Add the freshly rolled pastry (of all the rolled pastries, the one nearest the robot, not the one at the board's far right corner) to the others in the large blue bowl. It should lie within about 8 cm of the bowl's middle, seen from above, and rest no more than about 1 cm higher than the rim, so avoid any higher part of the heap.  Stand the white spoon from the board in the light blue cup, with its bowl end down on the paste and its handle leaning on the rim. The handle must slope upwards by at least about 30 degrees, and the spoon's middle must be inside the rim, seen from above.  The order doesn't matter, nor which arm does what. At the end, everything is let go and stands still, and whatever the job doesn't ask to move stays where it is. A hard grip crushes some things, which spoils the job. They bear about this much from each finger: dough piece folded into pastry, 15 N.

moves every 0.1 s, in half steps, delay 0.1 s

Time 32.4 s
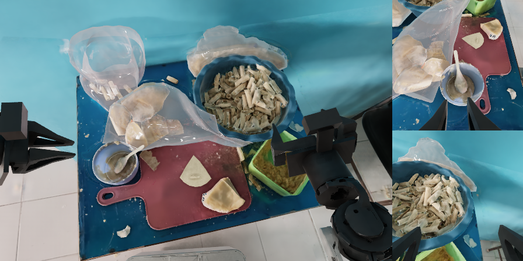C566 R553601303493538592594470519089e574586145 L448602286574565519524500403022e368562175

hold
hold
hold
hold
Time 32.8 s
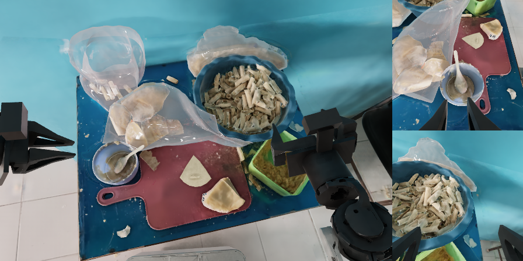C566 R553601303493538592594470519089e574586145 L448602286574565519524500403022e368562175

hold
hold
hold
hold
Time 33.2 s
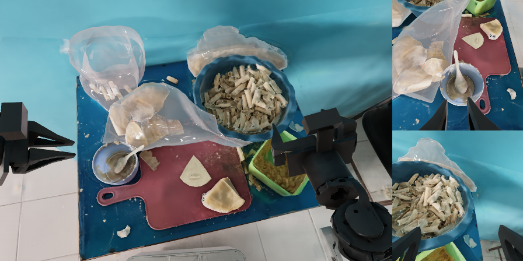C566 R553601303493538592594470519089e574586145 L448602286574565519524500403022e368562175

done
